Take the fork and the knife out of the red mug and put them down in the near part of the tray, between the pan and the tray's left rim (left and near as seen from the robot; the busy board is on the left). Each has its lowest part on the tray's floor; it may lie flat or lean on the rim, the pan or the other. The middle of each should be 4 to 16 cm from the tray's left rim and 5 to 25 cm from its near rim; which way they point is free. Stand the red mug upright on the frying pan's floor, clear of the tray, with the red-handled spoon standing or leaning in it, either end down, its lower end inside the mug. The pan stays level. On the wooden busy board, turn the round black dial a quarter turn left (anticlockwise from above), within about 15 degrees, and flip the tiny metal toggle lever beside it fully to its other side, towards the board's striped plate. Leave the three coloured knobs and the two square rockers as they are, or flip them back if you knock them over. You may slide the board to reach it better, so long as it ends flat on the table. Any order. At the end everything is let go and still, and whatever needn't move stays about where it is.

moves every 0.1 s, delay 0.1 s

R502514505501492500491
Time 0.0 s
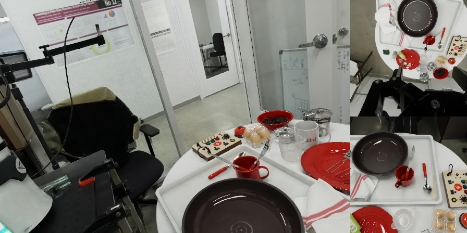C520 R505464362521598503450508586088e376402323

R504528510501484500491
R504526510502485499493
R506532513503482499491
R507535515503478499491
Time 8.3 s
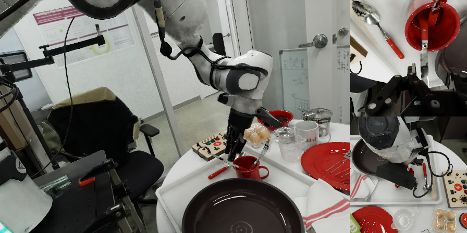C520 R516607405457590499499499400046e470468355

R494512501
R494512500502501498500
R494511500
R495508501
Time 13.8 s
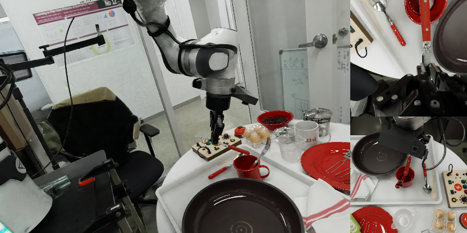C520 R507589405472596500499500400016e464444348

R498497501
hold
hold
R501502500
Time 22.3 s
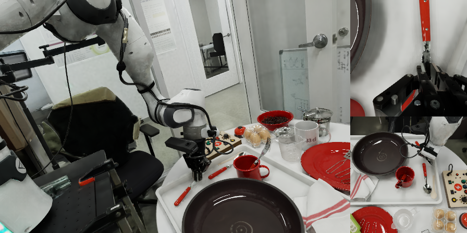C520 R484632417480596482432500573016e444470395

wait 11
R500500498
R500500498
R500500499499499500514
R500500499499499500513
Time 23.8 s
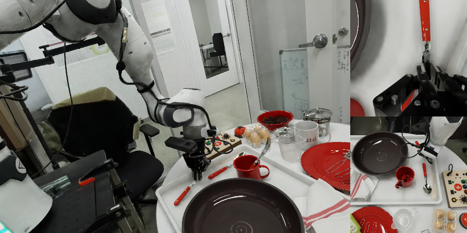C520 R484631417480596482432500573016e444470395

R500500500500500500513
R501500500500500500505
hold
hold
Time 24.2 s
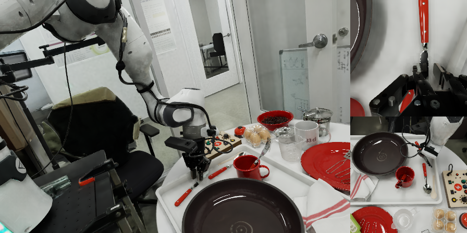C520 R484631416480596481431500573029e443470395

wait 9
R501485500
R502469500
R513459497503504496509
R523455494506507493509
R531460490508510490516
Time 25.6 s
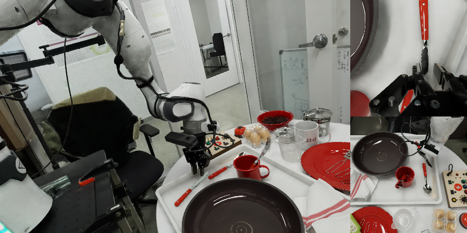C520 R487625417481597483433500574034e443465394

R537467487509512488509
R532477487508510489507
R532480487508510488500
R534481490508511486500
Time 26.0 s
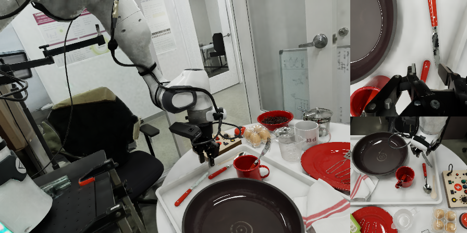C520 R497616414488599491441501581046e445456390

R528483494507509488500
R530481495507510487500
R533479495508511486500
R530481496507510488500
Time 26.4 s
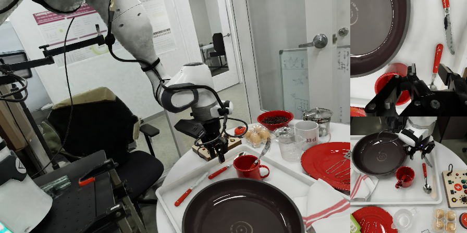C520 R509610410501600498451502587046e447452386

R532480494507510487500
R535479494508511486500
R531481495507510487500
R532480494506510487500
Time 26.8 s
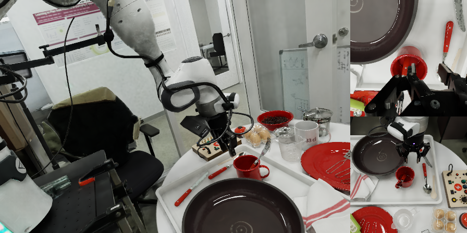C520 R520604408514599504461502592046e450450383

R532480494505510487500
R530481496505510488500
R520486499504507491500
R517488500504507492500
